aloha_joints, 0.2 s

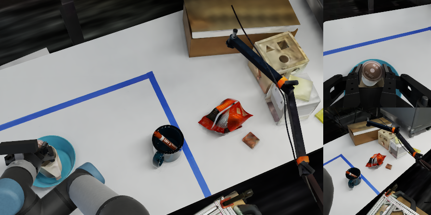R joints -160 -91 144 -182 -117 28, 411 175 187, 69 -23 -69, -31 -95 0, 37. Camera -128 6 1235, 44 -19 -88, -39 -92 0
[-2.793, -1.595, 2.510, -3.177, -2.034, 0.492, 0.43]

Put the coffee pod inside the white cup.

[-2.787, -1.577, 2.513, -3.195, -2.038, 0.497, 0.00]
